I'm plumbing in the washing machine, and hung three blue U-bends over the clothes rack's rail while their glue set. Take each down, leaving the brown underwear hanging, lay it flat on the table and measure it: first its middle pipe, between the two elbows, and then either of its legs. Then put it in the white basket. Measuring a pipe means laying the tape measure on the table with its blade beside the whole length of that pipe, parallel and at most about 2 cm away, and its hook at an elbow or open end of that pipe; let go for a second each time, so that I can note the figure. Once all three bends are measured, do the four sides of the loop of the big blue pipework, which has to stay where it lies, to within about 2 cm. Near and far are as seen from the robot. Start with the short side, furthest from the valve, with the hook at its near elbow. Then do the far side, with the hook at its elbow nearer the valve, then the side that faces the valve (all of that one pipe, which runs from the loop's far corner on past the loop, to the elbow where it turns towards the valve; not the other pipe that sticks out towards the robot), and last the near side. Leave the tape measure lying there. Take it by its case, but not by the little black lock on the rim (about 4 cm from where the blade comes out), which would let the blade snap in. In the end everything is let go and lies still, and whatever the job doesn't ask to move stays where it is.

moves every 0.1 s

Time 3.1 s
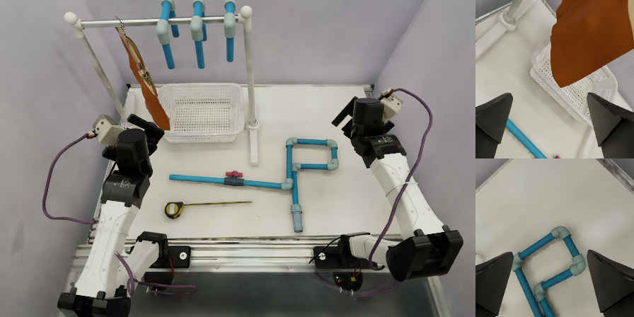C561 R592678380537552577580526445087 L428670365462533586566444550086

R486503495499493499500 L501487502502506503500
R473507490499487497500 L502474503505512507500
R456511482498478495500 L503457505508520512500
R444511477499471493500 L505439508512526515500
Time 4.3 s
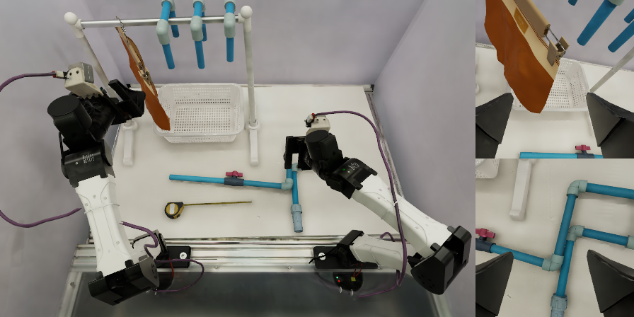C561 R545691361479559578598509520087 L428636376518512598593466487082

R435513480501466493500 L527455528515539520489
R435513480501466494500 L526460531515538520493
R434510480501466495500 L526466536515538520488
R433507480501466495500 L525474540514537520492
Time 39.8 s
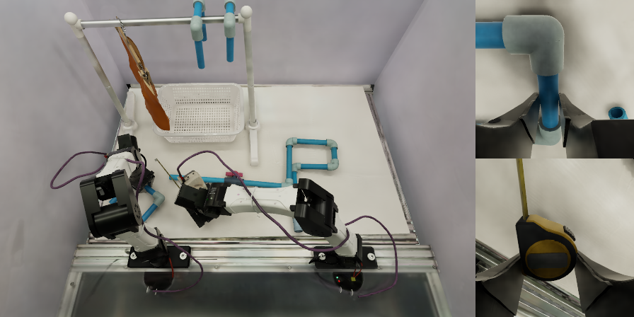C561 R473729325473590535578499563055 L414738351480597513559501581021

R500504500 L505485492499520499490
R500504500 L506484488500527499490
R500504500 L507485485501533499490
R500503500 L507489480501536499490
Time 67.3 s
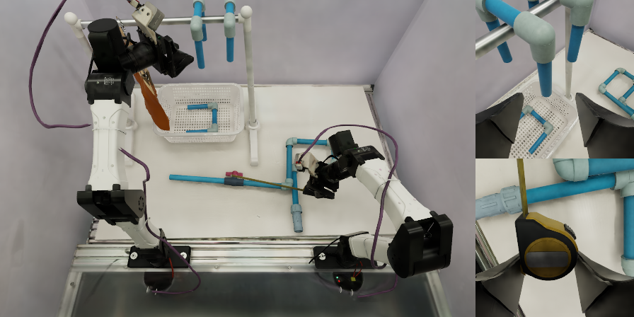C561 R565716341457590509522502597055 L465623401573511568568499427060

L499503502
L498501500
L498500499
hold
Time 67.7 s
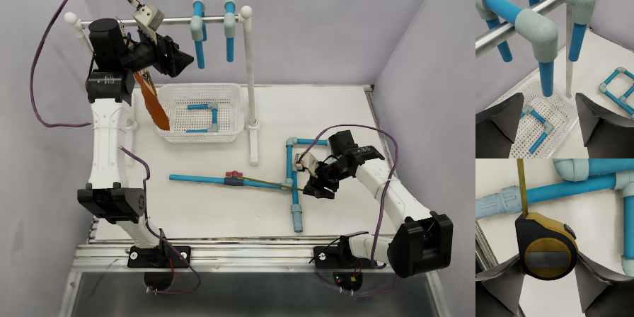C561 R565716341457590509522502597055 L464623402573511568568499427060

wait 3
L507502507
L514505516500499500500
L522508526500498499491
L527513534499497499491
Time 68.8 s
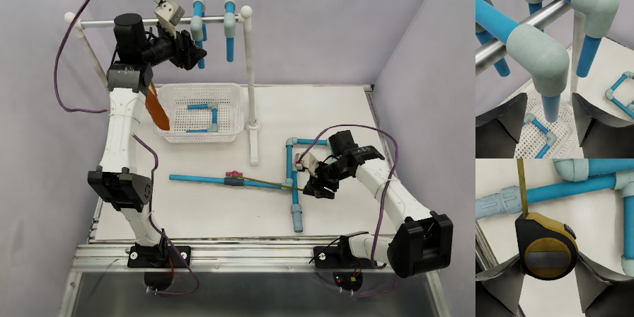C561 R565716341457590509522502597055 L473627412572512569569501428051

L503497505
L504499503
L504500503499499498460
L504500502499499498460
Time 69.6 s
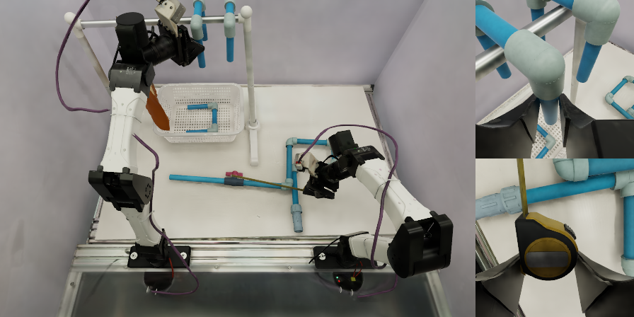C561 R565716341457590509522502597055 L474626413571511570570500429021

L500487501504500500490
L500474500507500501490
L500458494513500501490
L499445486519500502490
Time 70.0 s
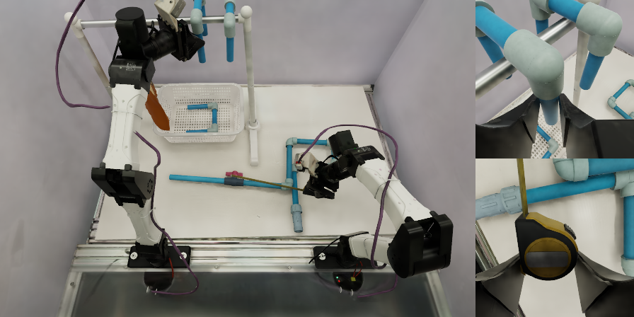C561 R565716341457590509522501597055 L474622414570509571571502429021

L498437476523500503490
L498430472527499504490
L498426464529500504490
L498425457530500504490
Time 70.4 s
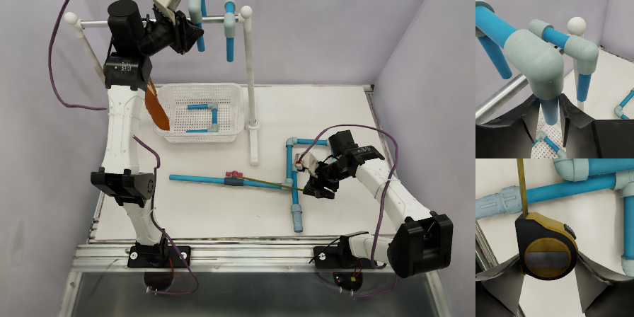C561 R565716341457590509522501597055 L475611411571500571570511430021

L500428443527502503490
L502428431526503502490
L503437420521502503490
L503451417516501505490
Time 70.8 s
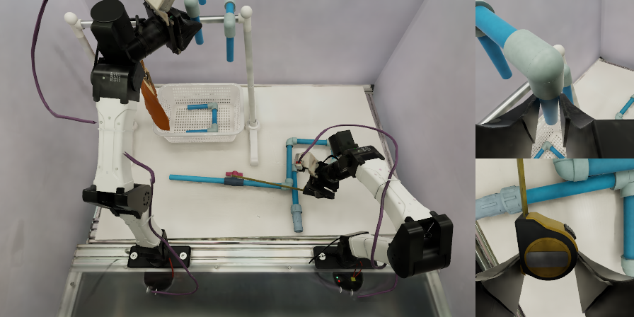C561 R565716341457590509522501597055 L476596395573490568568522430021

L500473421508496508490
L496495430500491510490
L492515439493486512490
L487525443489483514490
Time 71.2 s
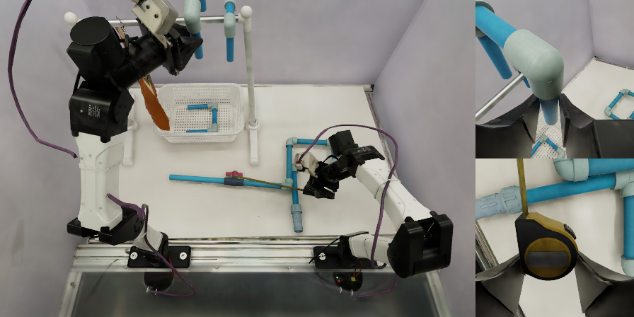C561 R565716341457590509522501597055 L479591372572493569568528432021

L479536447487480517490
L471543448487478519490
L461556456487477520490
L455565465487477521490
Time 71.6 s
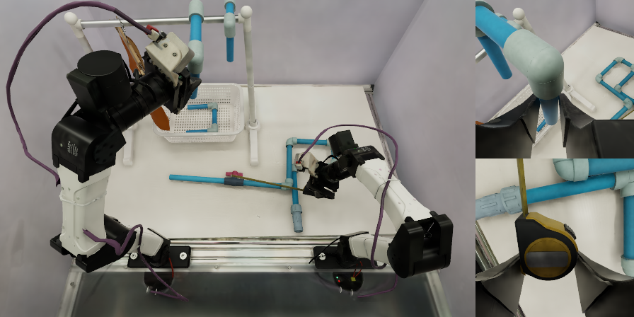C561 R565716341457590509522501597055 L476604355562514577572528437021

L452572476486476522490
L455571483487477522490
L459570486487479521490
L459569485487480520490
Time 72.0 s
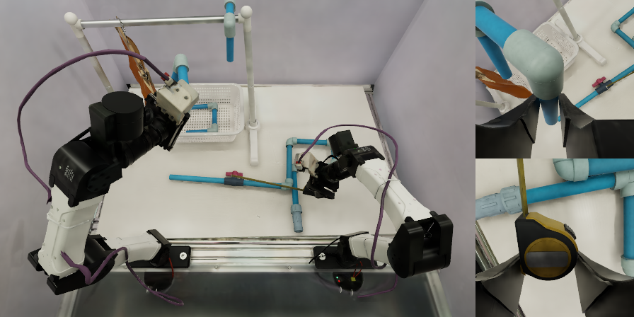C561 R565716341457590509522501597055 L466627347543539582575535444021

L459567483487479519490
L459565481487479518490
L458566481487479517490
L457568482487478518490
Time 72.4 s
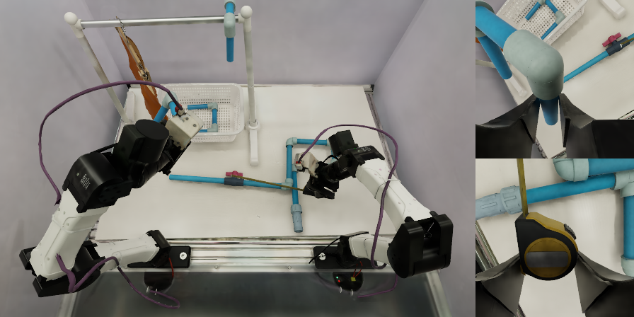C561 R565716341457590509522501597055 L457648340522558579576540449021

L455569483486478519490
L455569484486478520490
L454569488486478521490
L453569489486478522490
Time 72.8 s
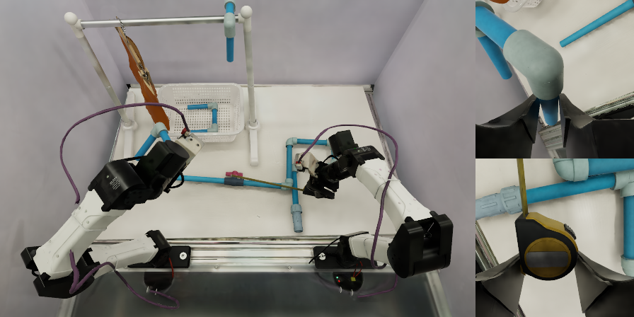C561 R565716341457590509522501597055 L448670335498572569576546454021

L451567492486477523490
L451565494486478524490
L452564497486478525490
L454563499486479525490
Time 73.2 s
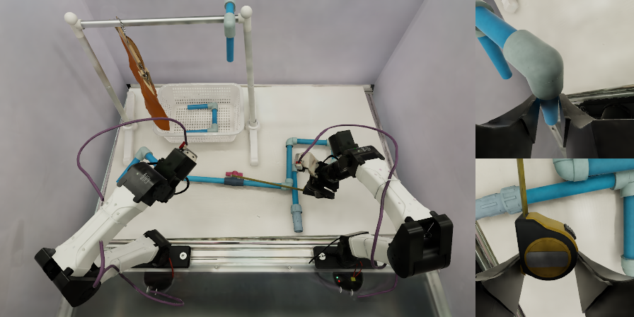C561 R565716341457590509522501597055 L435692332469580551575554461021

L456562501486480525490
L457562502486482525490
L461561505490486522490
L464561507493490519490
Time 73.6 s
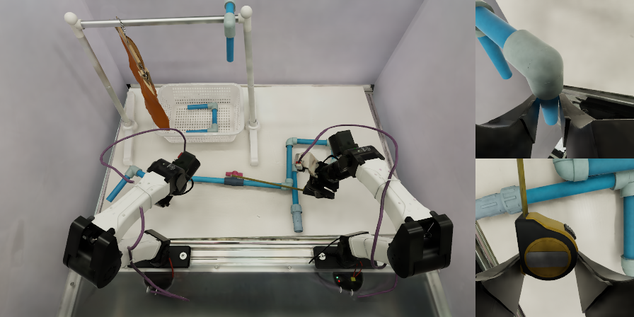C561 R565716341457590509522501597055 L425715332445579527570561464021

L472551511497497513490
L478543514499501510490
L485522512501503507490
L488508508502504507490
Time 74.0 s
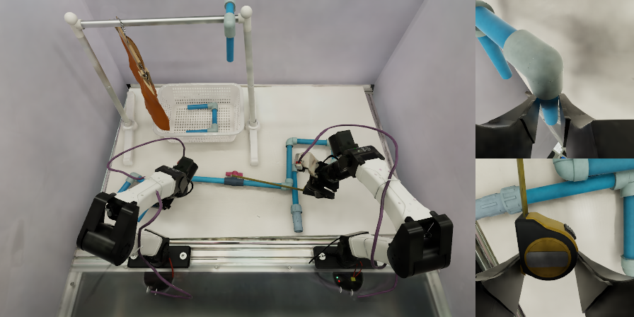C561 R565716341457590509522501597055 L422729336442578524569563464021

L488497502501503508490
L487495496499502508490
L485494492497501509490
L485494490496501509490
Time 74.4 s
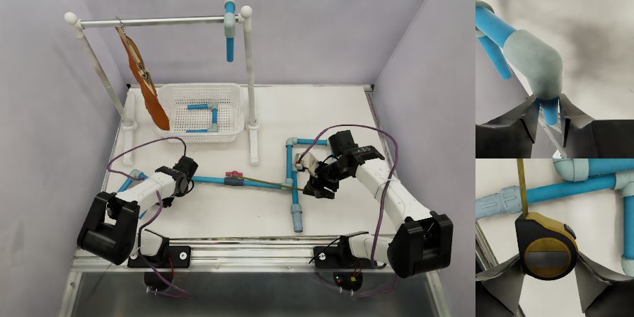C561 R565716341457590509522501597055 L422730338443577527569564465021

L486494491496500508490
L489494493497500506490
L493495495498500504490
L496497496498500503490
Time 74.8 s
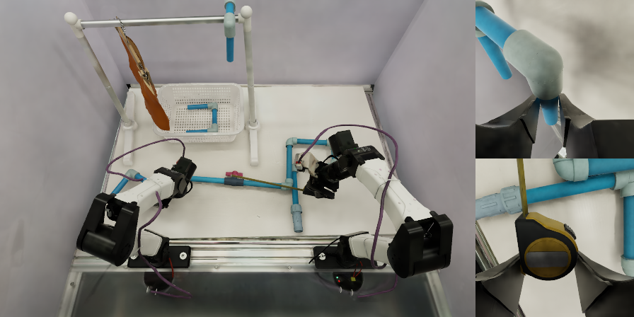C561 R565716341457590509522501597055 L419728337438574527565567464021

L499499497
L500501498
L501501499
hold
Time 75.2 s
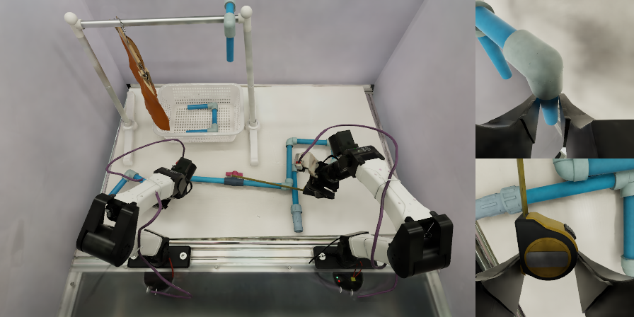C561 R565716341457590509522501597055 L418728336437573526564568463021

L501502500
L501502500
L501502501
hold
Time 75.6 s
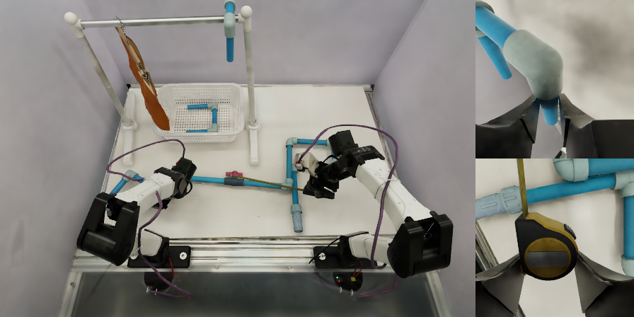C561 R565716341457590509522501597055 L418728336436573525563568463021

hold
hold
L502500501
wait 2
L502512501501501500490
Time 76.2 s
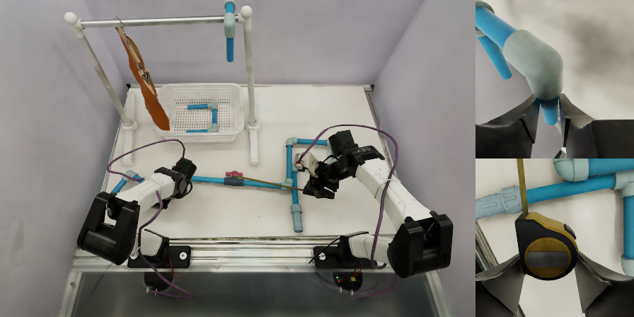C561 R565716341457590509522501597055 L418728336436573525563568463021

L503524500500503502490
L503530499500503502490
L503529501501503502490
L503516506504501501490
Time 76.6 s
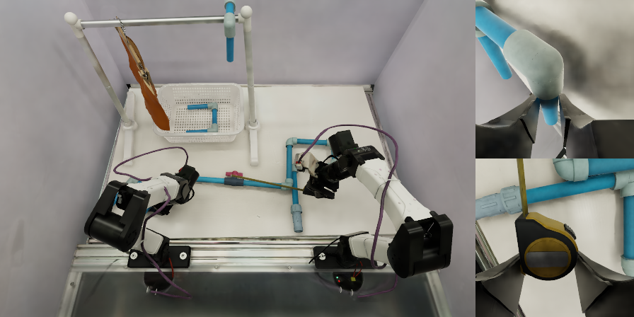C561 R565716341457590509522501597055 L418736333435573522561567458021

L503507508505501500490
L503502506504501500490
L503501504503501499490
L501500502502501500516
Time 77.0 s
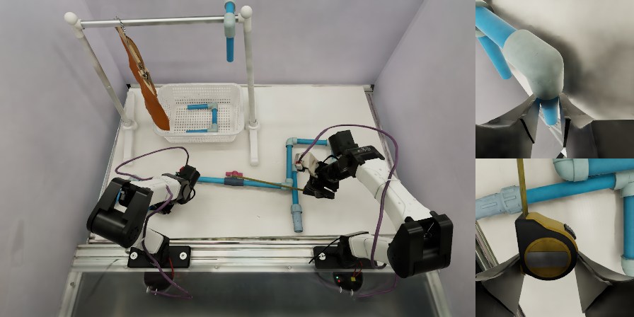C561 R565716341457590509522501597055 L419737335435572525561569461021

L500500502501501500516
L498497502501501500517
L497496502
L503484499
